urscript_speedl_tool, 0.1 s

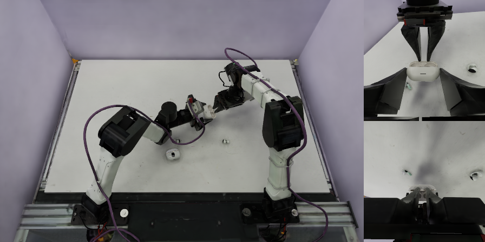R 144 868 582, -17 98 13, 37 18 -91, 12. L 100 867 565, 92 4 38, 37 19 -91, 68. Camera 949, -1 86 52, 100 1 0

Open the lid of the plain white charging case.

speedl(in_tool([0.032, -0.001, -0.003, 0.00, 0.00, 0.00]), a=5) # right
rq_move(221) # right
speedl(in_tool([-0.011, -0.002, -0.007, 0.04, -0.06, 0.00]), a=5) # left
rq_move(175) # left
